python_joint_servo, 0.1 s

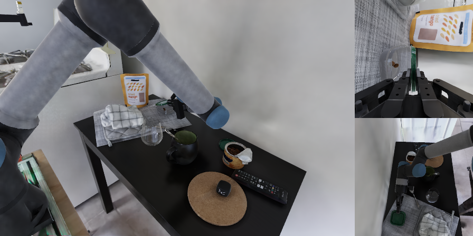R joints -198 -44 90 -100 -25 -219, 677 154 76, 5 94 -34, 1 34 94, 7. Camera 109 -445 515, 61 58 -54, 71 -70 5
arm.servo_j([-3.459, -0.767, 1.579, -1.748, -0.436, -3.828])
arm.gripper.move(0.007)

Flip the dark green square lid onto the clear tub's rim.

arm.servo_j([-3.458, -0.761, 1.579, -1.753, -0.435, -3.827])
arm.gripper.move(0.000)
